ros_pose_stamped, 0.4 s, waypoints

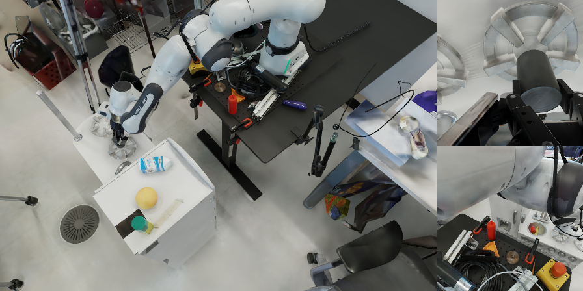R 732 -234 361, 36 -3 -93, 8 100 0, 44. Camera 715 552 1535, -27 -36 -89, -80 60 0
pose: {position: {x: 0.7319, y: -0.2336, z: 0.3609}, orientation: {x: 0.041, y: 0.982, z: -0.007, w: 0.185}}
gripper: {position: 0.0437}

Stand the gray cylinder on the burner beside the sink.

pose: {position: {x: 0.7331, y: -0.2338, z: 0.3484}, orientation: {x: 0.041, y: 0.982, z: -0.008, w: 0.186}}
gripper: {position: 0.0035}
